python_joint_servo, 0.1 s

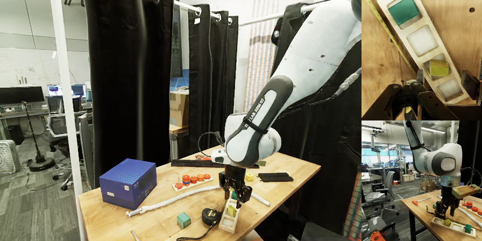R joints -20 6 11 -151 -1 157 -89, 423 -68 61, 0 0 -100, -98 20 0, 50. Camera 136 473 532, 70 -67 -24, -69 -72 -2
arm.servo_j([-0.357, 0.109, 0.186, -2.638, -0.010, 2.738, -1.545])
arm.gripper.move(0.050)

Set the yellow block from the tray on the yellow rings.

arm.servo_j([-0.357, 0.129, 0.184, -2.629, -0.016, 2.748, -1.540])
arm.gripper.move(0.049)
